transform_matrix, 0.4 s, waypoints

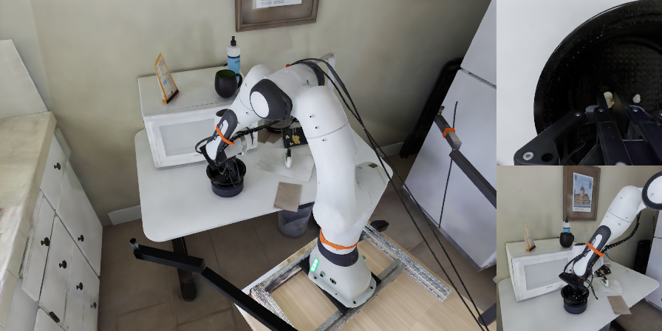R 577 35 71, 0 -1 -100, 99 -14 1, 14. Camera -293 542 1059, 60 -42 -68, -58 -82 0
matrix: 0.138 0.990 0.004 0.577 0.990 -0.138 -0.012 0.035 -0.011 0.006 -1.000 0.071; gripper: 0.014

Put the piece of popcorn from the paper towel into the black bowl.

matrix: 0.136 0.991 0.007 0.577 0.991 -0.136 -0.002 0.036 -0.002 0.007 -1.000 0.071
